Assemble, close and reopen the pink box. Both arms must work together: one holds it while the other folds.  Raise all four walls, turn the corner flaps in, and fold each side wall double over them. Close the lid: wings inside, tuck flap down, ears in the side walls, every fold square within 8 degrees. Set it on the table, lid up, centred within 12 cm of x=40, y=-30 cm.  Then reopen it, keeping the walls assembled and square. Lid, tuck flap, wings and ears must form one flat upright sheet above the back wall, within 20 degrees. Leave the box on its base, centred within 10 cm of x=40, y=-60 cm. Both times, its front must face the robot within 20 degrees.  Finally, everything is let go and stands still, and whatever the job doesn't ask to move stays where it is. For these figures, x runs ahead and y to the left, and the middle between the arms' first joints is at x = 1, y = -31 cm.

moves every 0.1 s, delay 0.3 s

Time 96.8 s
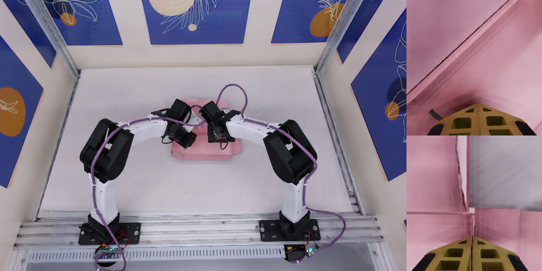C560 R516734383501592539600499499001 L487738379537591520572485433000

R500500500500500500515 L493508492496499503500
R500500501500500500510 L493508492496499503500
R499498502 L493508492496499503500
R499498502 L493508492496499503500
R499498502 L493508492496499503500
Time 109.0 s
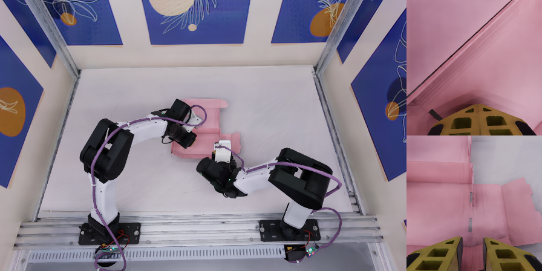C560 R517729364503548587600497499019 L487738379537591520572485433000

R511492496485497520510 L494508492496499503500
R515497494481496522507 L493508492496499503500
R513505490479494521511 L493508492496499503500
R510508487477493521507 L493508492496499503500
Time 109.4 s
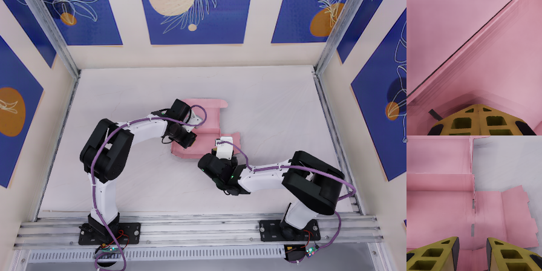C560 R518724364499551586600503499027 L487738379537591520572485433000

R508508486477492522510 L493508492496499503500
R507506485477492523507 L493508492496499503500
R501505485483492518500 L494508492496499503500
R494503486488493512500 L493508492496499503500
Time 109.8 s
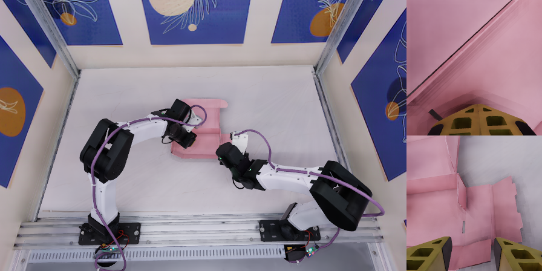C560 R524723364488562577597523497040 L487738379537591520572485433000

R487510488490493511500 L493508492496499503500
R486516492491493512500 L493508492496499503500
R485521495491494514500 L493508492496499503500
R484521499493495516500 L493508492496499503500
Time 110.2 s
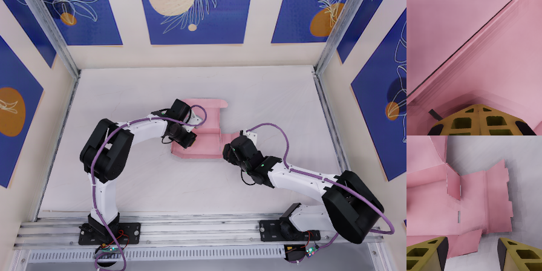C560 R527724363477570568593535496045 L487738379537591520572485433000

R477507503497496515500 L494508492496499503500
R472495506500496513500 L493508492496499503500
R470487507502497512500 L493508492496499503500
R469485508502497510500 L493508492496499503500
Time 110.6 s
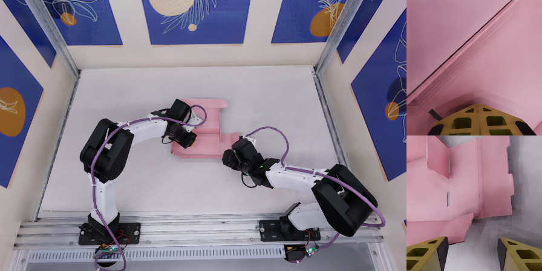C560 R527734360471576559592539494045 L487738379537591520572485433000

R470479509503498510500 L493508492496499503500
R473476511502498509500 L493508492496499503500
R476475512506500504495 L494508492496499503500
R474476513510501498495 L494508492496499503500
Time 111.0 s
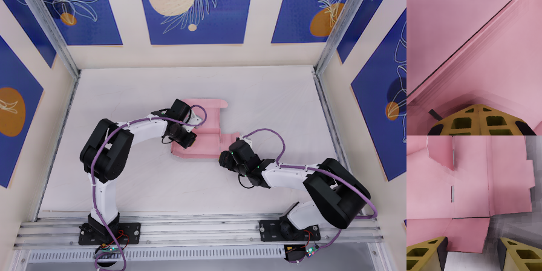C560 R523736359468576557591542495045 L487738379537591520572485433000

R473477513513502495494 L494508492496499503500
R473477515515503494500 L494508492495499503500
R473475518517504495494 L494508491495499503500
R472472521520504496495 L494508491495499503500
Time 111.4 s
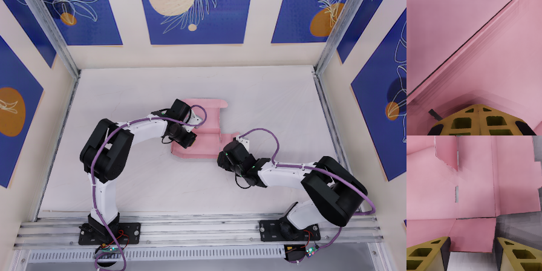C560 R522736359475576560594535495039 L487738379537591521572486433000

R471471521521504497494 L494508491495499503500
R471473519521503497495 L494508491495499503500
R486479516520504493494 L494508491495499503500
R497484513519504489494 L495508491495499503500
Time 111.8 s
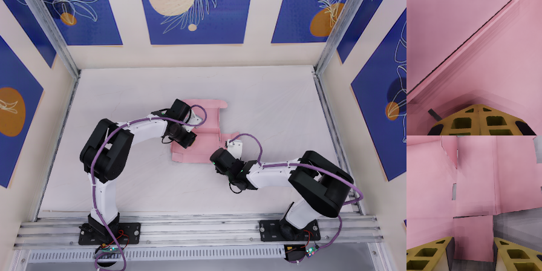C560 R519736360489572568598518497032 L487738380537591521573486433000

R500484512519504488494 L494508491495499503500
R501486511519503487494 L494508491495499503500
R500487509515502491494 L494508491495499503500
R499488508510502496494 L494508491495499503500
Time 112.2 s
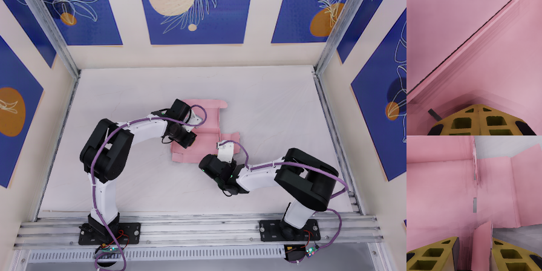C560 R516734361496561579600508499024 L487738380537591521573486433000

R499489506506501500494 L494508491495499503500
R499492505504501500494 L495508491495499503500
R498494503503500500495 L494508491495499502500
R498495503502500500495 L494508491495499503500
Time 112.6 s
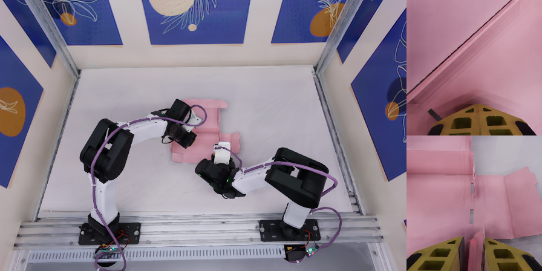C560 R516733363503551586600498498016 L487738380537591521573486433000

R498497502 L494508491495499503500
R498498501 L494508491495499503500
R498498501 L494508491495499503500
L494508491495499503500
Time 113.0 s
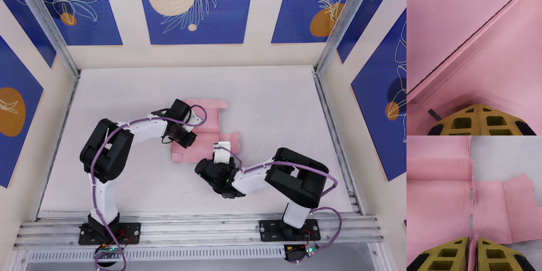C560 R516731364503549587600498497007 L487738380537591521573486433000

L494508491495499503500
L494508491495499503500
L494508491495499502500
L494508491495499503500
R499499501500500501495 L494508491495499503500
R499499501500500501495 L494508491495499503500
L494508491495499503500
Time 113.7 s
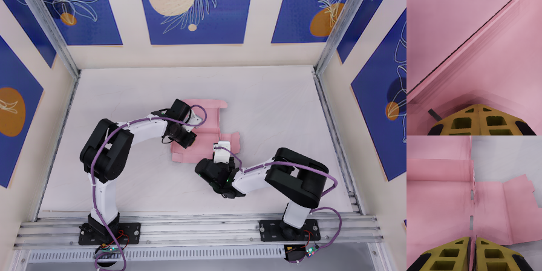C560 R516731364503548588600498498006 L487738380537591521573486433000

L494508491495499503500
L494508491495499503500
R500500503492500500507 L494508491495499503500
R500500505484500501500 L494508491495499503500
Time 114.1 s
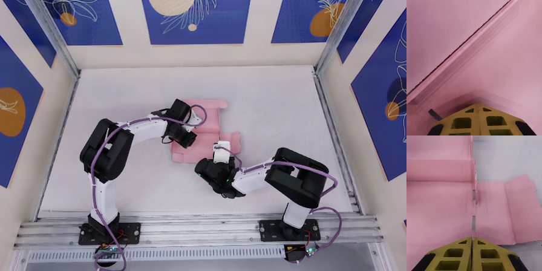C560 R516731364503548588600498498001 L487738380537591521572486433000

R499500505477500502500 L494508491495499503500
R500500505473500504500 L494508491495499503500
R500501504471501505500 L494508491495499503500
R500502503470502506500 L494508490495499503500
R500503502470502506500 L494508490495499503500
